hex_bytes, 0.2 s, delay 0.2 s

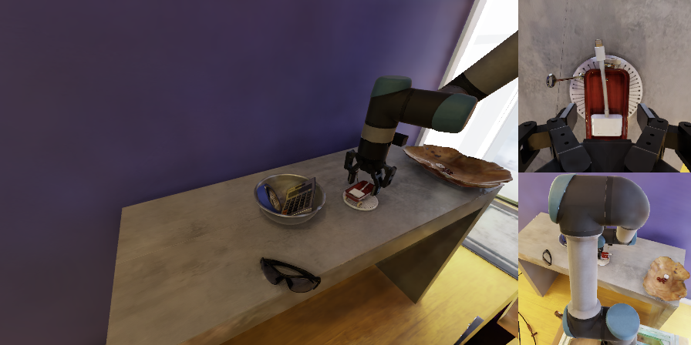R 304 391 533, 0 100 -1, 57 0 -82, 66. Camera 452, -1 54 84, 100 2 0

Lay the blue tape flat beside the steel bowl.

7D47F456B7FF8007E037F
